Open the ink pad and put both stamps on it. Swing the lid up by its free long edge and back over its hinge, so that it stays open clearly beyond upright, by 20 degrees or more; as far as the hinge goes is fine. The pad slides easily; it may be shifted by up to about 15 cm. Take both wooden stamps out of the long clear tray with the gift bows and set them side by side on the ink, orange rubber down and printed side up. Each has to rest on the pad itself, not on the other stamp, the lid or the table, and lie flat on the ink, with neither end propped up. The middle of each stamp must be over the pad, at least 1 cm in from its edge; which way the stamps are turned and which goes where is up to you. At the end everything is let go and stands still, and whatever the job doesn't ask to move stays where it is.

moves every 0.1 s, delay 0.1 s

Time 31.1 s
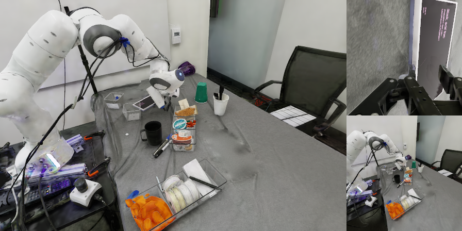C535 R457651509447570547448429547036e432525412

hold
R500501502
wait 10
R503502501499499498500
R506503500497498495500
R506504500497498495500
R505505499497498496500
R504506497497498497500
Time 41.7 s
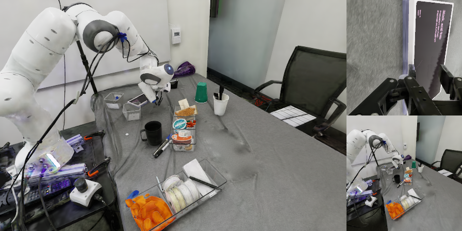C535 R445650520449573546446431548036e428523418

R502502500
R502502500
R502502500
R502502500
R502502500
R502502501
R502501501
R501501501
R501501502
R501501502
R501501502
R501501502
R501500502
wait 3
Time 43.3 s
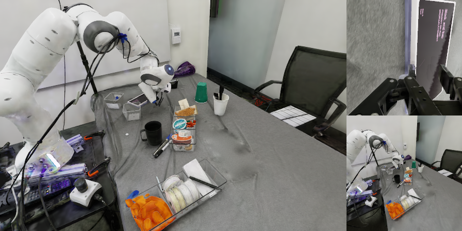C535 R445650520449573546446431548036e428523418

hold
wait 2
R501502498503497503500
R503505497506495506500
R504508497507495509500
R506510498508497509500
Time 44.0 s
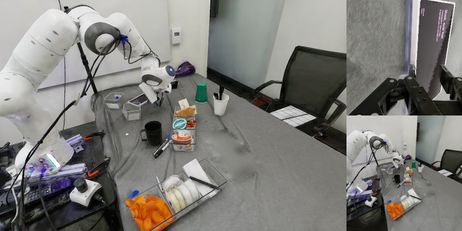C535 R445651520446570546446429545036e429525418

R505510500507498508500
R502506503505499505500
R500501504503499503500
R498498504
R497498503
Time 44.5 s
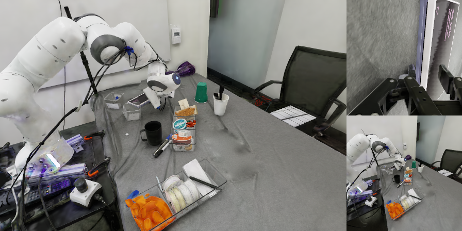C535 R447654519441563550451423540036e433532416

R495498503
R494498504
R493498504
R492499505
R494500503
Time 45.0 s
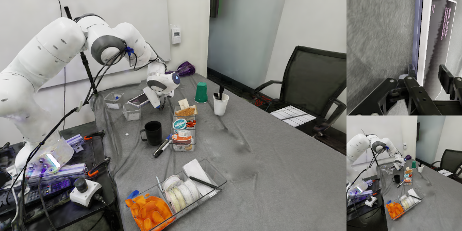C535 R446653521440563550451422539036e433532416

R495500502
R496501501
R497501501
R497501501
R497501501
R497501500
R497501500
R498501500
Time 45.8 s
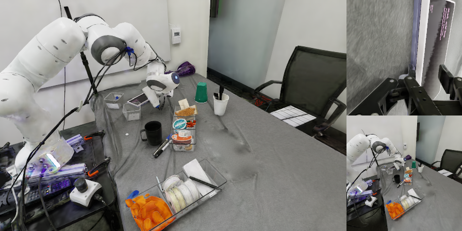C535 R445653522440562550451422539036e433532416

hold
hold
R501501498
R501501498
R501501498
R501501498
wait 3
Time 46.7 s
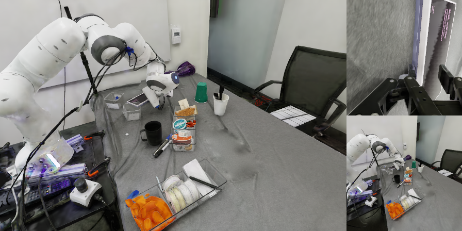C535 R445653521440563550451422539036e433532416

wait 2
R498498501
R496497502
R495495503
R494494504
R494492504
R493490505
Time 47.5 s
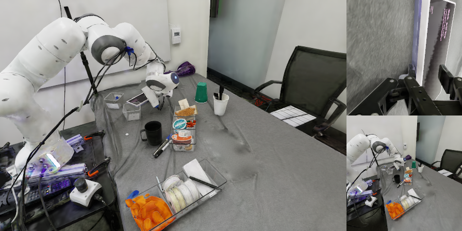C535 R444653522439562549451422539036e433532417

R493488505
R493487504
R493485504
R494485503
R495486502
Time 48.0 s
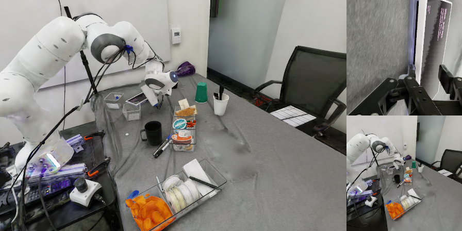C535 R442651524439562549451422539036e432531418

R496489501
R497491500
R497492500
R497493500
R498493500
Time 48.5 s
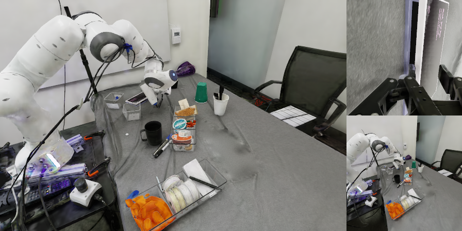C535 R442650524439563549451422539036e432530418

R498493499
R499494499
R500496499
R500498498
hold
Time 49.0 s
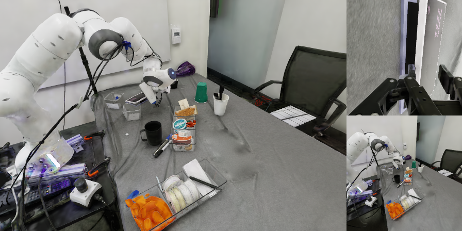C535 R441648525440563549451423540036e431528417

hold
hold
hold
R501501502
R500501502
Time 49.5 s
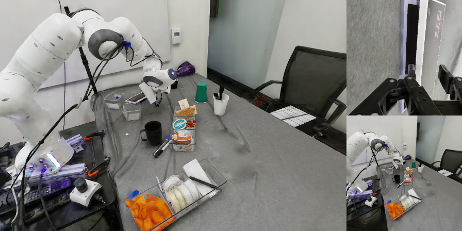C535 R441648524440563549451422540036e431528417

R501501502
R501501501
R501502501
R501502501
R501502501
R501502501
R501501501
R501501501
R501501501
R502505501
R503508500
R504511499
R505513499
R505511499
R505508499
R502505502
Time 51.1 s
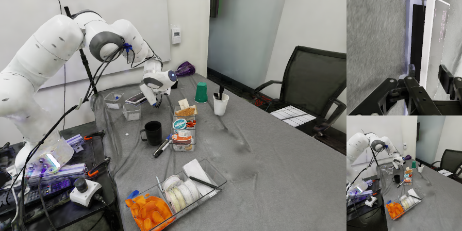C535 R441651524440562550452422540036e432530417

R499504504
R496503505500499500495
R494503507500499500495
R494503507
R493503508
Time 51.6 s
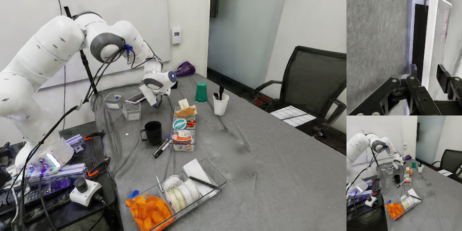C535 R440651524439562550452422539031e432530417

R493503509
R494502508
R496501507
R498501505
R499500504500501500469
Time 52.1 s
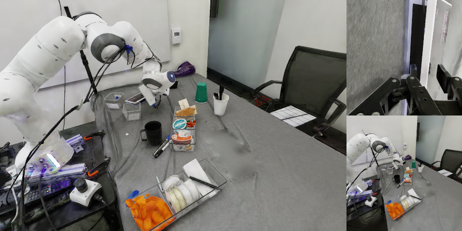C535 R438652525439562549451422539031e432531418

R499500504500501500469
R499500504500501500471
R498500504500500500480
R499501503499501500480
R499502501499501500480
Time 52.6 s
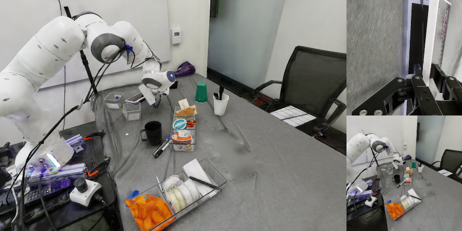C535 R438651526440562550451422539020e432531418

R500503501
R500503501
R500503500
R500503500
R500503500
R500503499
R500503499
R500503499
R500503499
R500503499
R500503499
R500503499
R500494500
R500485501498499499490
R499477504496499497490
R498469505494499494490
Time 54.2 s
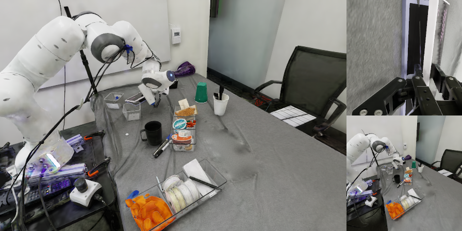C535 R438650528440562550452422539019e431530419

R497465506491499491490
R496463504489499488483
R494466501486498485485
R493469497484498483487
R494473495482498481488
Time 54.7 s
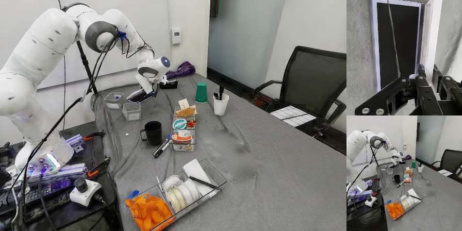C535 R436639536447573544444431546011e422521424

R495476494481499479489
R495479493481499478490
R494480493481499478490
R495482493481500478490
R496484493481500479490
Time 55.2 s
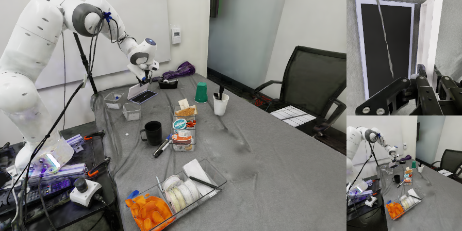C535 R432634541469591526429459557010e407513433

R498486494481500479490
R499488495481500479490
R500490495480500479490
R501492495480500479490
R502495494479500479490
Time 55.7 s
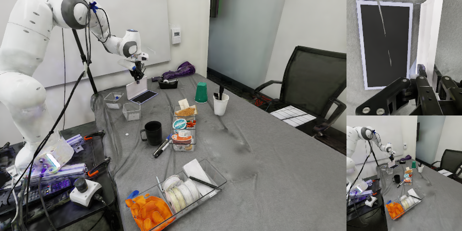C535 R427632544492599509423488562010e394511440

R503498496479501479490
R506501496481501481490
R508503497483502483490
R510505496488502489515
R511505496492502494515
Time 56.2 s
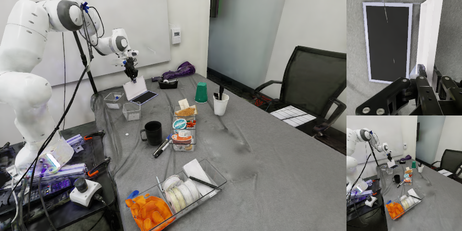C535 R421632547514599491423517561010e384515447

R507506499498502502528
R503507500503502508521
R499508502507501514518
R495508502511500519510
R494510500512499520510
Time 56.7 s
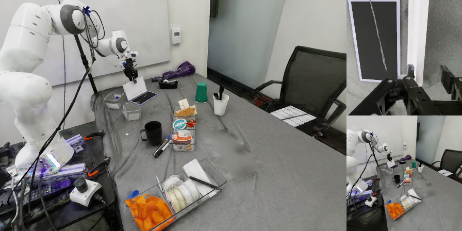C535 R418635553507600498423507564043e385519449

R493511497511499519505
R492510495509498516500
R491510494507498513500
R492509494505498511500
R493509493504498509500
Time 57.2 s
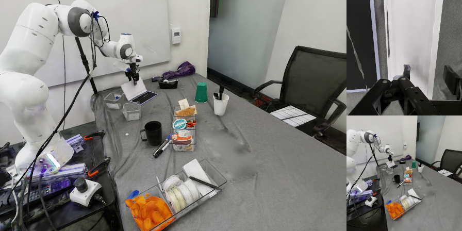C535 R416639556490599511424486564049e392519447

R495508493503498508500
R496508492503497508500
R496507492503497508500
R498506491503498507500
R500503490501498505500
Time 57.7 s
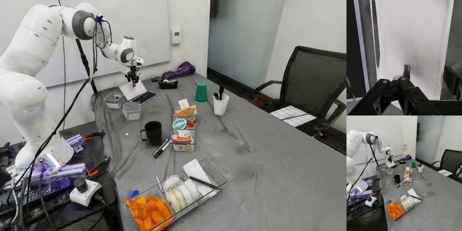C535 R413642558483597516426476562049e395521447

R501501489500498503500
R501500489500498503500
R500499489500497502500
R501499488500497502500
R502499489
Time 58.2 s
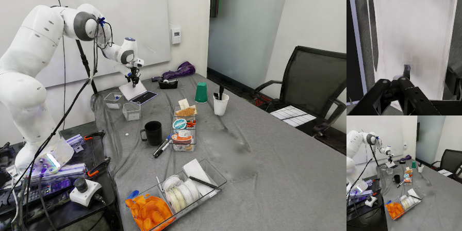C535 R413643557481597517426474562049e397522446

R502498491
R501496494
R500496495
R499496496
R499497497
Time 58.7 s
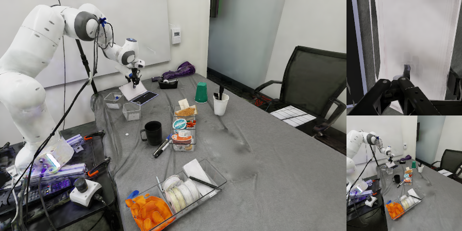C535 R413643555479596517425473560049e398521445

R499498499
hold
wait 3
R502489500
R503477499
R511461492
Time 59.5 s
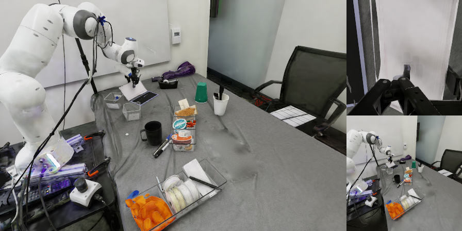C535 R413641555479596517425473560049e398519444

R517450484
R532449468496505499500
R544453456493510497500
R554467445489517493500
R558479439486523490500
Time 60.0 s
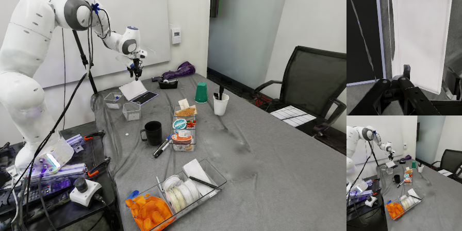C535 R424625549483597517428476565049e397510437

R559488438485526487506
R558492439484528486506
R557493440483528485506
R557492442483529485500
R559491444484529485500
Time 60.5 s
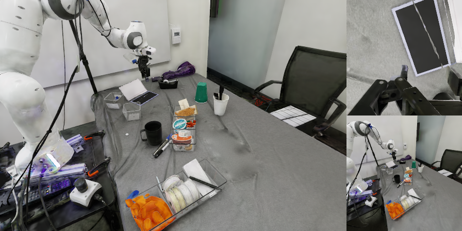C535 R448620527500600503452497587055e395503431

R560490445484529484500
R561490445484528484500
R561489447483528484500
R563488449483528484506
R565488453483528483506
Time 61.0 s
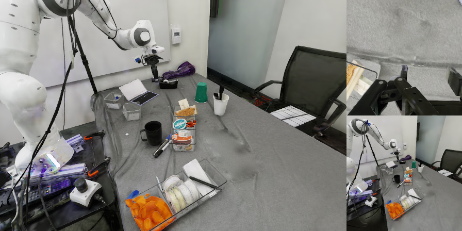C535 R471617503513597482488520597056e396502430

R568491455483528483506
R570494457483528483500
R569496459483527483500
R569496461482526483500
R562497469484523484500
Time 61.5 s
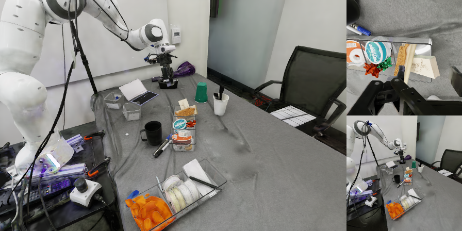C535 R493613481517590459527536589062e400507432

R556497475485520485500
R545499485488515488500
R536499491490511490500
R525499499492506492500
R517499504494503494500
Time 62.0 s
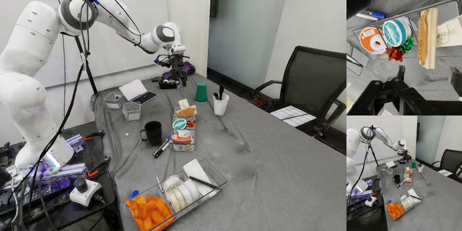C535 R508612470515582445550542576062e407517437

R512499507495501495500
R509499507496500496500
R509499506496500496500
R508499505496500496500
R508500506497500496500
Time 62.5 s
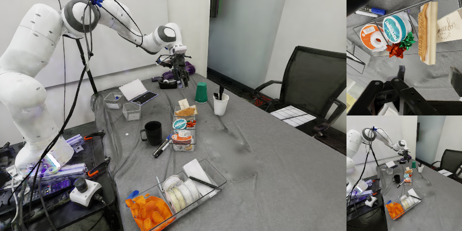C535 R510612469516580442552543574062e408520438

R506499507498500497500
R503498506
R501497505
R500497503
R499498501
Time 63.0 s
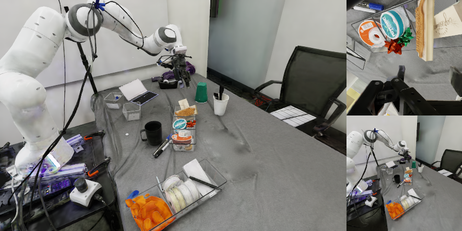C535 R512612471519578441553543573062e409523439

hold
R498500498
R498500498
R498501498
R498501498
R498501498
R498500498
R498500498
R499500498
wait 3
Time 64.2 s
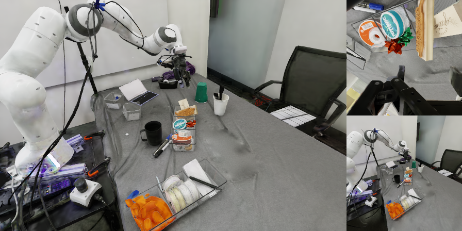C535 R512612471518578441553543573062e409523439

hold
hold
hold
hold
hold
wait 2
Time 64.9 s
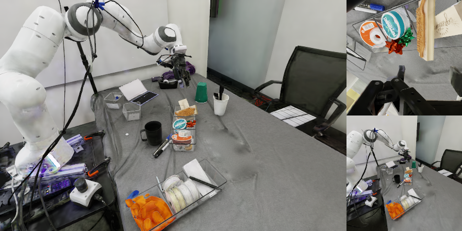C535 R511611471518579441553543573062e409523439

hold
R503513498499498501500
R505525495497497501500
R507538492495496502500
R510547490494495502500
R511541493495496502500
R512539491495496501495
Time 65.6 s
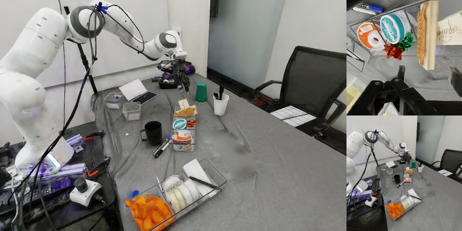C535 R511620468518577438551547572062e410525440

R514536489496496501495
R514531487497497501495
R514529484
R513526483
R511523483
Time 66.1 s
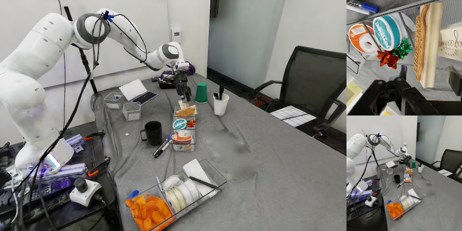C535 R513632462518575436549550572057e413530441

R509517487
R507514489
R506512491
R506511492
R506508493
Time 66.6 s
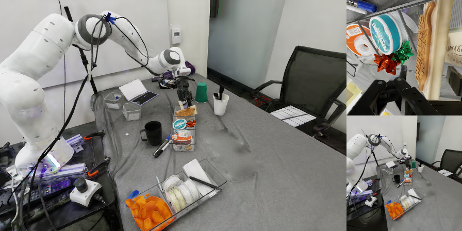C535 R515637457518575436548550572057e414531440

R506507493
R506507492
R506507491
R506506491
R506504493
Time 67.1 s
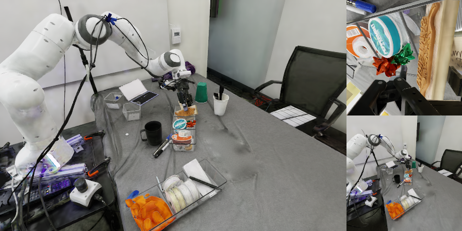C535 R515640455518575436547551572057e415531440

R506502495
R506500497
R506500498
R506500498
R504500498
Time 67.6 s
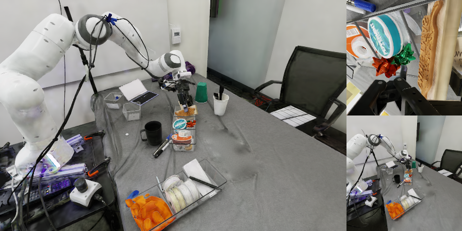C535 R515640454518575436547550572057e415531439

R503501499
R502502500
R501502501
R501502501
hold
